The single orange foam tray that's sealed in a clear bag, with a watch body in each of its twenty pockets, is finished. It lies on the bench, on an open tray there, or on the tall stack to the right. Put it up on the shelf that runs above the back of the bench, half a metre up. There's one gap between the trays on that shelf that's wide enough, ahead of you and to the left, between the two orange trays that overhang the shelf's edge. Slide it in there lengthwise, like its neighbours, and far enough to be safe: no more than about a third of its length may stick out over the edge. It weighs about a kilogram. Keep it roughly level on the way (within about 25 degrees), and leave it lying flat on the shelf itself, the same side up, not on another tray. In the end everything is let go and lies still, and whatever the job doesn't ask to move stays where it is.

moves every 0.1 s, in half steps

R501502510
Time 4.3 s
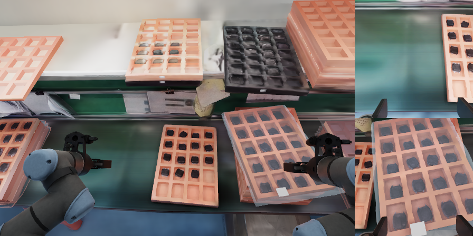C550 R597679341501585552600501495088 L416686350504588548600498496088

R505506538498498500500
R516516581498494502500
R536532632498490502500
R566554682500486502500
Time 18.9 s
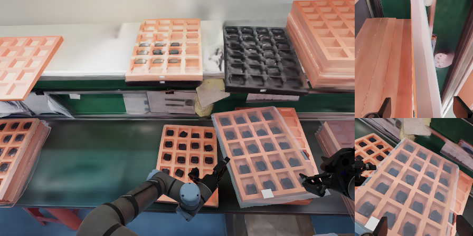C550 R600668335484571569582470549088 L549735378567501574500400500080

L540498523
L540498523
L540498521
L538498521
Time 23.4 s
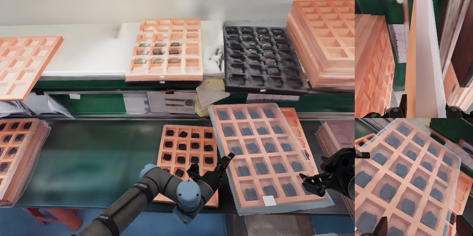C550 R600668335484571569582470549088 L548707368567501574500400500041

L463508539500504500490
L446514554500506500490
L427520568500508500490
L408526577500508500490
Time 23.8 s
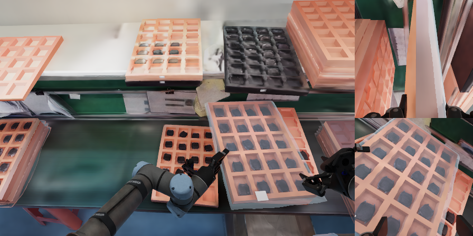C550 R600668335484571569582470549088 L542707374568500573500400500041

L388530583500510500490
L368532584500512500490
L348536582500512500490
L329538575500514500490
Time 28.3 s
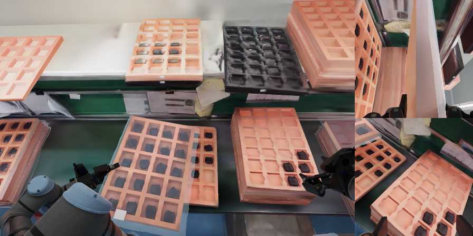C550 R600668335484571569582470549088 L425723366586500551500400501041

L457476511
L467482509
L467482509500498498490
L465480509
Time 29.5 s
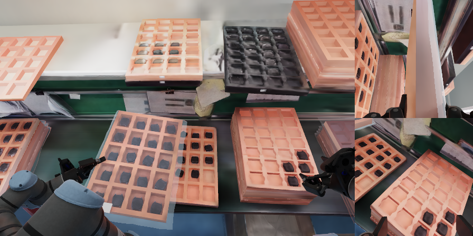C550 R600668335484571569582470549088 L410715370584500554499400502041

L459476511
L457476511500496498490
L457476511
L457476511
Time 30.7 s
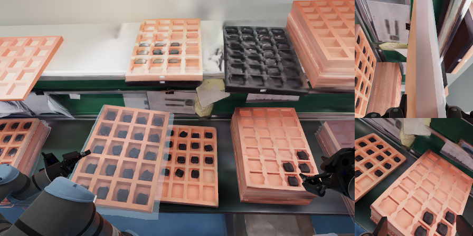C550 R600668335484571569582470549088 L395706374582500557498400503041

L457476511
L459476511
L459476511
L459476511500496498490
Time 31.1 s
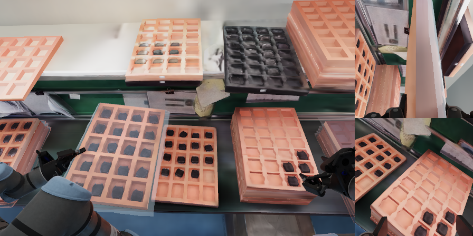C550 R600668335484571569582470549088 L390704375582500558497400504041

L457476511
L457476511
L457476511
L457476511500498500490
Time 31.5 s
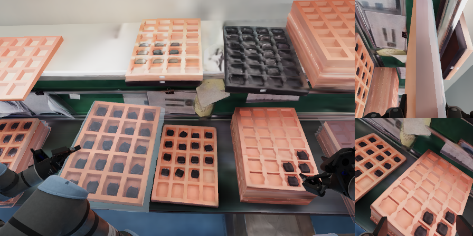C550 R600668335484571569582470549088 L385701377581500559497400504041

L457476511498496500490
L459476509
L459476509
L457476511
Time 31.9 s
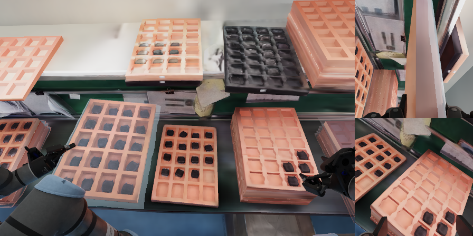C550 R600668335484571569582470549088 L380698378580500560496400505041

L457476511
L457476511500498498490
L457476511
L457476509498496498490
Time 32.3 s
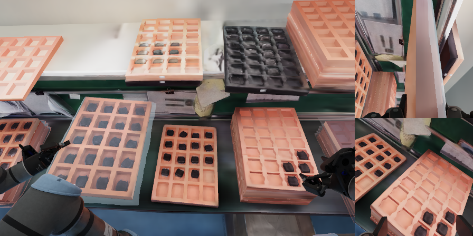C550 R600668335484571569582470549088 L375695379580500560496400505041

L457474509
L459476509
L459476511
L459476511
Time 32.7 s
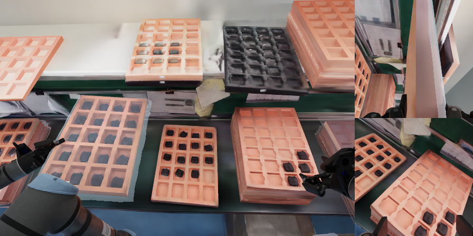C550 R600668335484571569582470549088 L371693380579500561495400505041

L459476511500496500490
L457474511
L457474511
L457474511
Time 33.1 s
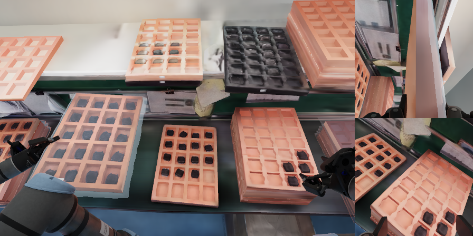C550 R600668335484571569582470549088 L365690382578500562495400506041

L457474511498496500490
L459476509
L441446514500496498490
L423416518500496496490
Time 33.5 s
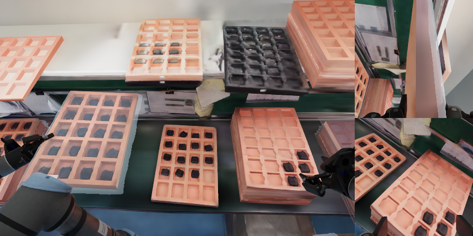C550 R600668335484571569582470549088 L361687383578500563495400506041

L425378518504496494490
L433348513505496492490
L451330510507498489490
L464320505509498489490
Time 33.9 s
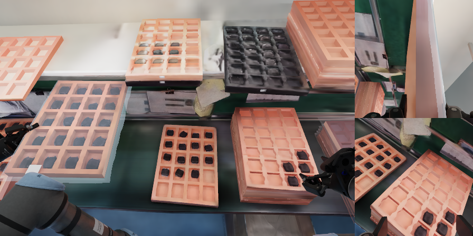C550 R600668335484571569582470549088 L352669385576496564491400504041

L478360502507498491490
L491386517505498492490
L498410532504496494490
L505442544502494496490
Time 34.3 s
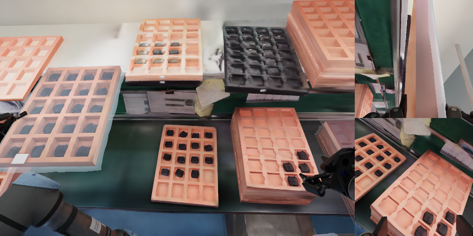C550 R600668335484571569582470549088 L350654387575491565487401501041

L508466550500494498490
L510484549498494498490
L510496547498494500490
L509502545
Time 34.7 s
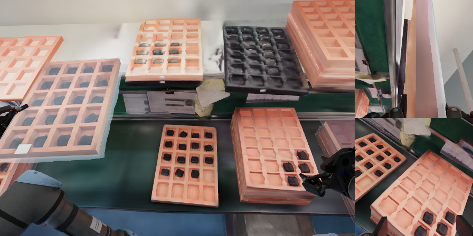C550 R600668335484571569582470549088 L350651393574491567487401502041

L509506541498494500490
L509506537
L509506535
L508506531
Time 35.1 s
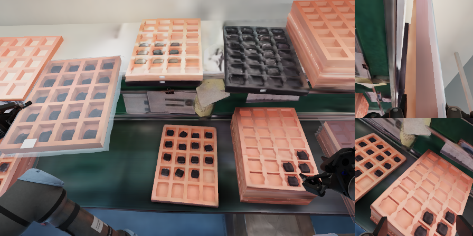C550 R600668335484571569582470549088 L351652397572491569486401502041

L508506527498496500490
L506506524
L504506522
L503508520
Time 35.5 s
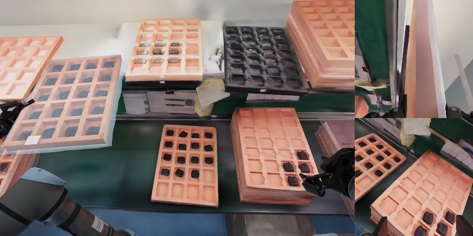C550 R600668335484571569582470549088 L352653401571492570486401502041

L503508518
L503506516
L503506514
L503506512
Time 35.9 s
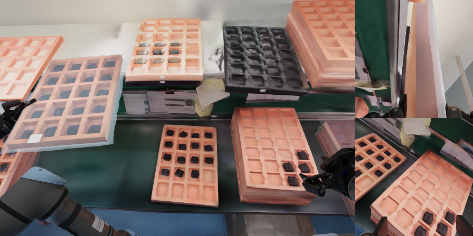C550 R600668335484571569582470549088 L352654402571492570486401503041

L503504510
L501504510
L501504508
L501504508
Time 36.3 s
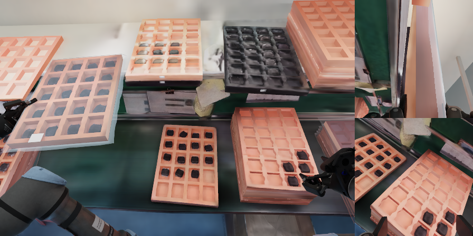C550 R600668335484571569582470549088 L352655404571492570486401503041

L501504508
L503502508
L503502508
L503502508
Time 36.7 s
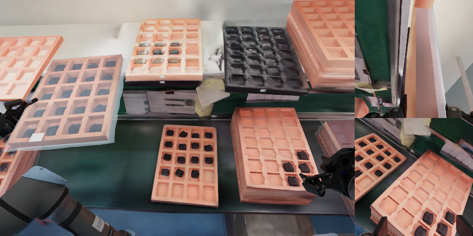C550 R600668335484571569582470549088 L352655404571492570486401503041

L503504508
L501504508
L500504506
L500504506
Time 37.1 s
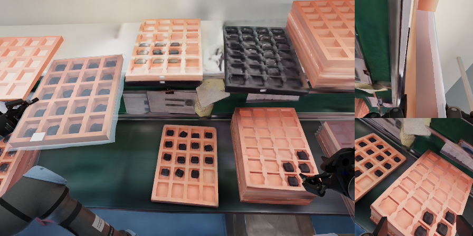C550 R600668335484571569582470549088 L352656405571492570486401503041

L500502506
L502502504
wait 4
R498498506500498498500
R488492525504494494500
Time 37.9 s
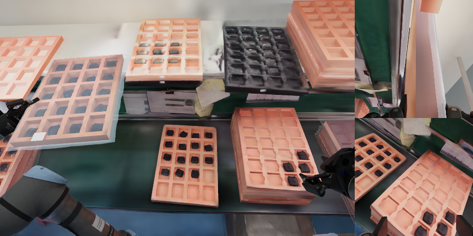C550 R600668335484571569582470549088 L352656406571492570486401503041

R472484554509484489500
R450472588517474481500
R423462622524464474500
R389454651532456468500
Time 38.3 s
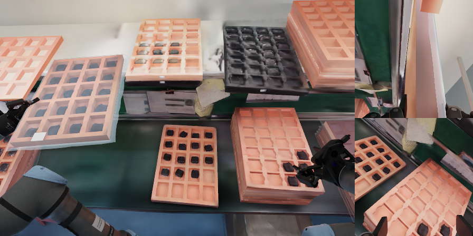C550 R596666343483568571576464553088 L353656406571492570486401503041

R351448674539448463500
R308442689547442460500
R339454646538454469500
R304452645542450467500
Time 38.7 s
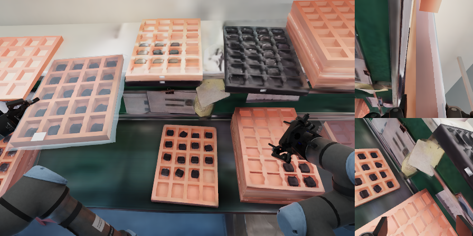C550 R576660366476558578554442561088 L353656406571492570486401503041

R266452638548448466500
R305462607538458473500
R257462602546454472500
R216462586550450472500
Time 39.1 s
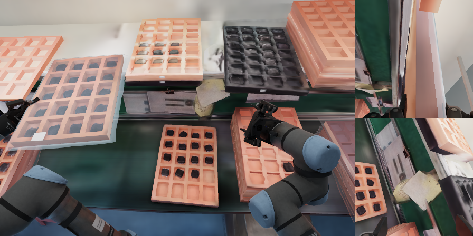C550 R550655380467548581534426558088 L353656406571492570486401503041

R264470562541460479500
R221472545549456478500
R291480526535468485500
R246482507543464485500
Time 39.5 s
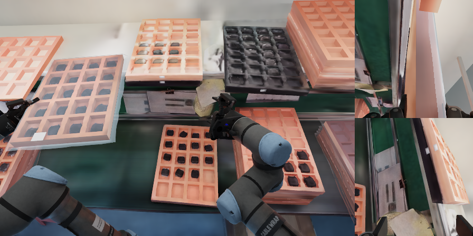C550 R519652387456536582517414547088 L353656406571492570486401503041

R208488480547460484500
R258490476539468489500
R227496448543464489500
R300498455532474494500
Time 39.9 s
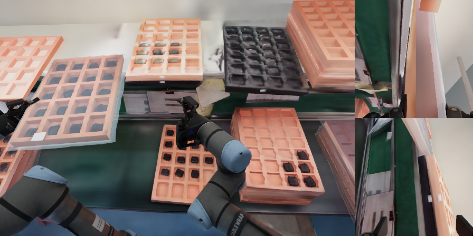C550 R488650385446525580506406533088 L353656406571492570486401503041

R272504429536472493500
R256510400540470495500
R303508414532476496500
R291514391534476497500
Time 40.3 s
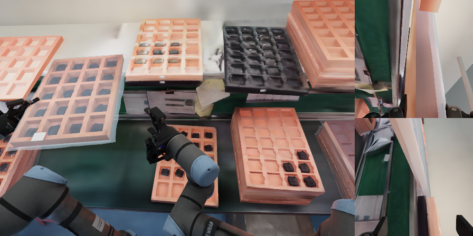C550 R461651376437514576501402519088 L353656406571492570486401503041

R298520377532476500500
R303524364532478500500
R319526361530480502500
R350524375524482502500
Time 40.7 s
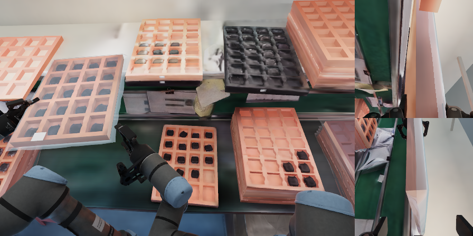C550 R440654363431506572499400508088 L353656406571492570486401503041

R393518404518488503500
R431512435510492501500
R461508463506496502500
R481504481
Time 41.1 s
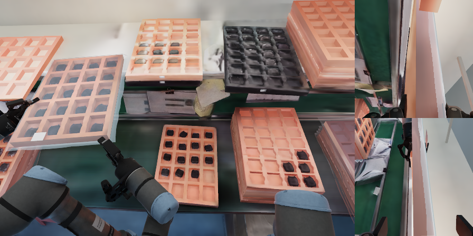C550 R428656352427501569500400501088 L353656406571492570486401503041

R489502491
R496500496
hold
hold
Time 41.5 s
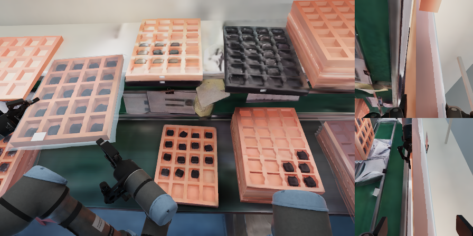C550 R427656351427500569500400500088 L353656406571492570486401503041

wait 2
R492500507
R483500515
R476500522
R472500528
R470500532500500498495
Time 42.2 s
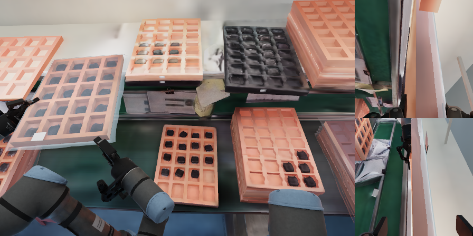C550 R424656353427500569501400500088 L353656406571492570486401503041

R468502532500500498495
R476502526500500498495
R476502526500500500490
R478502524500500500495
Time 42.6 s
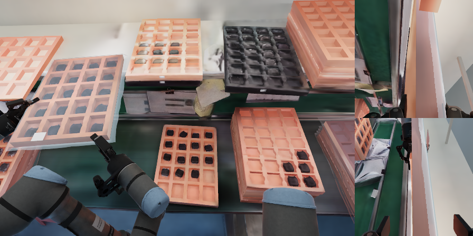C550 R421656356427500569500400500083 L353656406571492570486401503041

R480502522
R480502522500500500494
R482502521
R482502521
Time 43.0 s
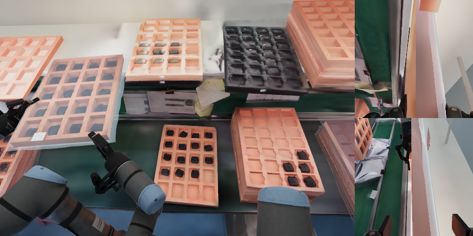C550 R418656358427500569500400500079 L353656406571492570486401503041

R485500519
R485500517500500498495
R487500517500500498495
R487502515500500498495
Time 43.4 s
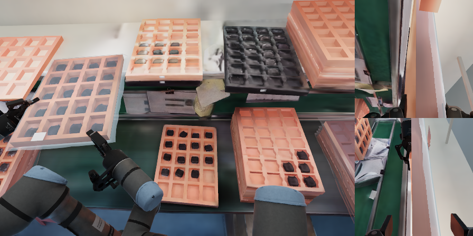C550 R417656360427500568500400500077 L353656406571492570486401503041

R487502515
R489502513
R491502511
R493502511
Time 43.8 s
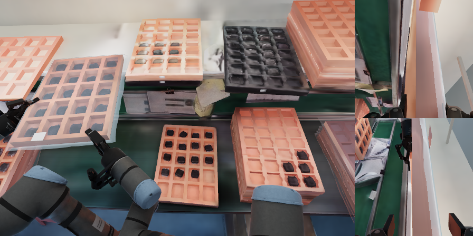C550 R415656361427500568500400500072 L353656406571492570486401503041

R493502511
R493502511
R493502511
R495502508
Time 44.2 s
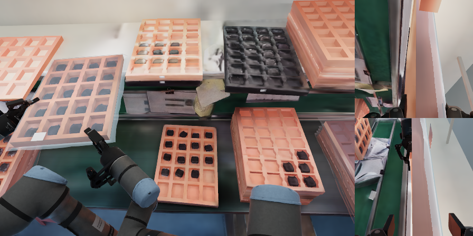C550 R414656362427500568500400500072 L353656406571492570486401503041

R495502508
R495502508
R495502508
R495500508
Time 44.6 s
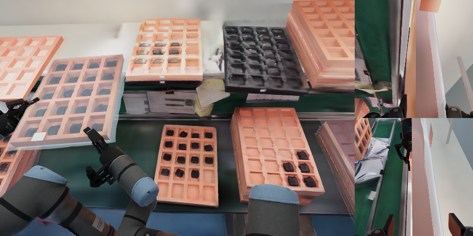C550 R413656363427500568500400500072 L353656406571492570486401503041

R497500508
R498500506500500500460
R500500504500500500460
R502498502500500500460
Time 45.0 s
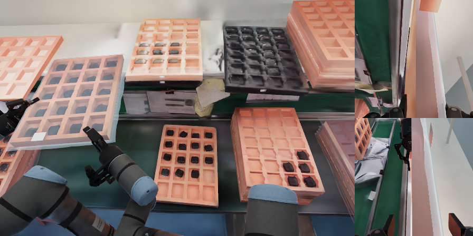C550 R413656364427500568500400500072 L353656406571492570486401503041

hold
R504496500500500500460
R504496498500500500460
R504496498500500500460 L500500500500500500461
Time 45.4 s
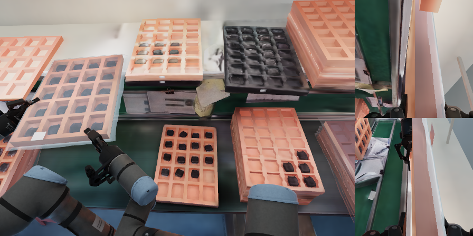C550 R413656364427500568500400500043 L353656406571492570486401503040

R504496498500500500460 L500500500500500500461
R504496498500500500460 L500500500500500500461
R504496498
R504496498
R504496498
R504496498
R502498498
R502498498 L498500502500500500540
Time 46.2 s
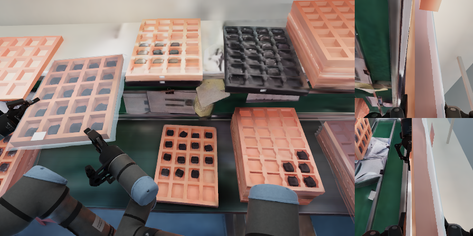C550 R413656364427500568500400500043 L353656406571492570486401503040

R502498498 L498500502500500500540
R502498498 L498500502500500500540
R502498500 L498500500500500500540
R504498500 L498500500500500500540
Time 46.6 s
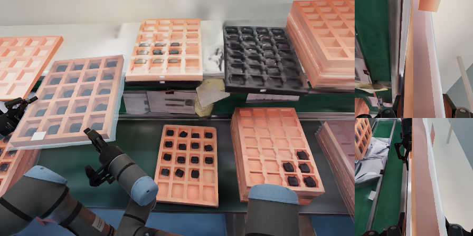C550 R413656364427500568499400500045 L353656406571492570486401503056

R504496500500500502460 L498500500500500500532
R504496500500500502460 L498500500500500500517
R502496500500500500460 L500500500500500500508
R502496500 L500500500500500500507
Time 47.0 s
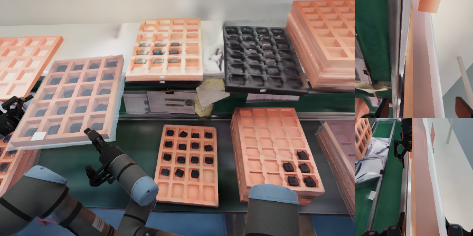C550 R413656364427500568500400500045 L353656406571492570486401503084

R502496500
hold
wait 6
R498502500502500502490
R498502500506500504490
